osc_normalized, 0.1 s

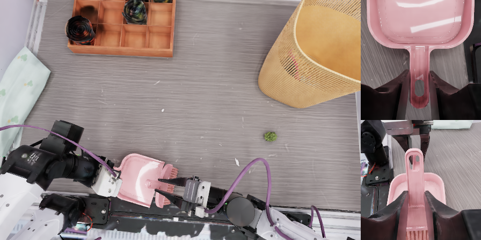R 100 45 147, 16 99 3, 99 -16 -6, 22. L 125 212 66, -12 -53 -84, -97 24 -1, 25. Camera 161 -1 751, 18 1 -98, 7 -100 0

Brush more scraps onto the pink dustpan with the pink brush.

[-0.025, 0.038, -0.010, -0.011, -0.010, -0.006, 1.00, 0.000, 0.000, 0.000, 0.004, -0.001, 0.000, 1.00]
